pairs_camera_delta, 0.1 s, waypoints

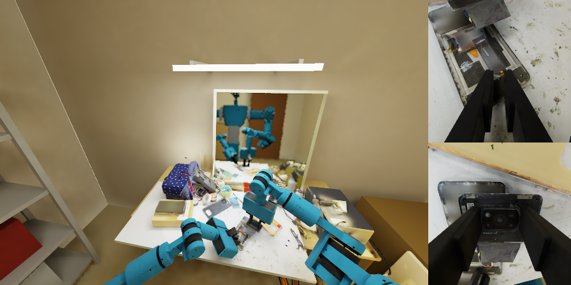R 203 401 725, -1 89 45, 79 29 -54, 35. L 100 453 666, 63 55 55, 37 41 -83, 10. Base. Camera 724, 0 -90 -44

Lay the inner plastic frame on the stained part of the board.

R: position x=+23 y=+18 z=-24 rotation rx=-0.9 ry=+0.0 rz=-0.5 grip=-6 | L: position x=+0 y=+2 z=+0 rotation rx=-0.4 ry=+0.2 rz=+1.0 grip=+1 | base forward=+0 left=+0 turn_left=+0.0
